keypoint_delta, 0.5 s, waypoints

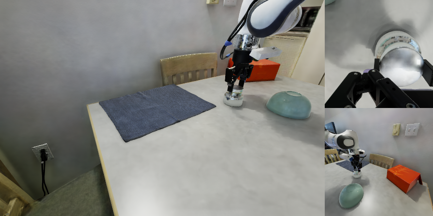R 320 271 638, 0 100 -2, -87 -1 -49, 63. Camera 343, 0 50 87, 100 1 0

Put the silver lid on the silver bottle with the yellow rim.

R501501495488500500511502513
